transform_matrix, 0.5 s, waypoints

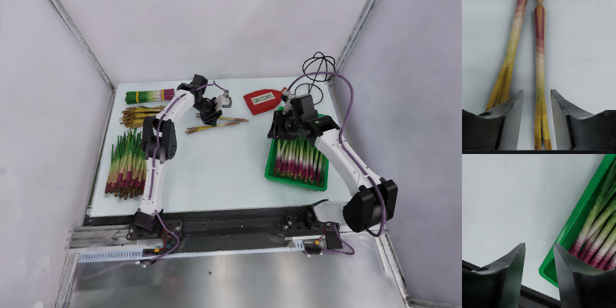R 299 -166 192, 54 37 -75, 17 -93 -34, 34. L 476 67 48, 6 -58 -81, -99 -11 0, 34. Camera -169 13 963, 45 -1 -89, -5 -100 -1
right matrix: 0.823 0.166 0.544 0.299 -0.061 -0.926 0.374 -0.166 0.565 -0.340 -0.751 0.192; gripper: 0.034
left matrix: 0.086 -0.994 0.061 0.476 -0.806 -0.106 -0.583 0.067 0.586 0.001 -0.810 0.048; gripper: 0.034

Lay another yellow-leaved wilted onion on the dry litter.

right matrix: 0.823 0.165 0.543 0.299 -0.061 -0.926 0.374 -0.166 0.565 -0.340 -0.752 0.192
left matrix: 0.099 -0.994 0.054 0.475 -0.810 -0.112 -0.576 0.063 0.578 0.013 -0.816 0.022
